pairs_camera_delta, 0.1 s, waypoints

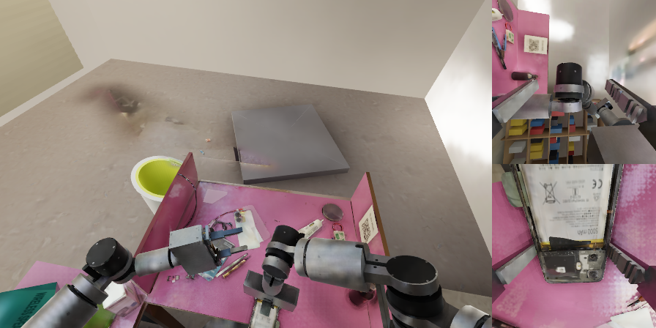R 69 432 738, 1 68 73, -94 -25 24, 76. L -15 188 578, 97 -23 4, -14 -72 -68, 78. Base. Camera 847, -1 -68 -73

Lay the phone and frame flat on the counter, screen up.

R: position x=-4 y=-13 z=-19 rotation rx=+0.3 ry=-0.1 rz=+0.4 grip=-41 | L: position x=+0 y=+1 z=+0 rotation rx=+0.0 ry=+0.1 rz=+0.0 grip=+1 | base forward=+0 left=+0 turn_left=-0.1
